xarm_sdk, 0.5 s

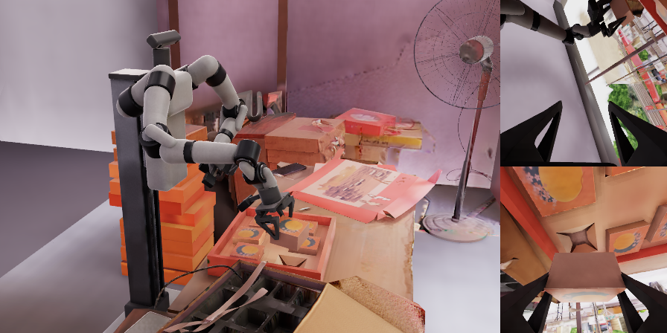R 529 -343 138, 32 6 -94, 15 98 11, 79. L 258 -43 222, 68 -62 39, 69 35 -63, 68. Camera 906 -1661 824, -32 88 -34, 94 34 0
right.set_servo_cartesian([529.3, -343.1, 137.5, 173.5, 18.0, 169.6])
right.set_gripper_position(751)
left.set_servo_cartesian([257.9, -43.4, 222.2, -58.2, 41.8, -110.0])
left.set_gripper_position(643)

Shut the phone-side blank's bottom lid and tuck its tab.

right.set_servo_cartesian([539.7, -347.2, 106.9, 180.8, 25.8, 182.9])
right.set_gripper_position(720)
left.set_servo_cartesian([258.0, -43.3, 222.2, -58.3, 41.8, -110.0])
left.set_gripper_position(659)
